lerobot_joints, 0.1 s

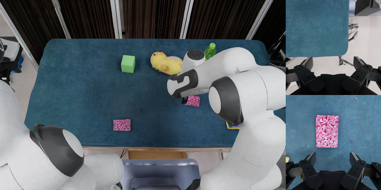R joints 17 15 -2 -140 1 155 67, 468 -132 68, 0 0 -100, -99 14 0, 71. L joints 11 -25 28 -127 11 104 78, 313 553 391, -1 -2 -100, -100 -3 1, 85. Camera -165 51 1151, 50 2 -87, 5 -100 0
{"right_j1.pos": 16.7, "right_j2.pos": 14.6, "right_j3.pos": -2.4, "right_j4.pos": -140.5, "right_j5.pos": 0.8, "right_j6.pos": 154.6, "right_j7.pos": 66.5, "right_grip.pos": 83, "left_j1.pos": 11.2, "left_j2.pos": -24.8, "left_j3.pos": 28.2, "left_j4.pos": -127.5, "left_j5.pos": 11.0, "left_j6.pos": 104.0, "left_j7.pos": 77.8, "left_grip.pos": 100}

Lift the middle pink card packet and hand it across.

{"right_j1.pos": 15.3, "right_j2.pos": 16.0, "right_j3.pos": -2.6, "right_j4.pos": -139.5, "right_j5.pos": 1.2, "right_j6.pos": 155.1, "right_j7.pos": 64.8, "right_grip.pos": 84, "left_j1.pos": 11.2, "left_j2.pos": -24.8, "left_j3.pos": 28.2, "left_j4.pos": -127.5, "left_j5.pos": 11.0, "left_j6.pos": 104.0, "left_j7.pos": 77.8, "left_grip.pos": 100}
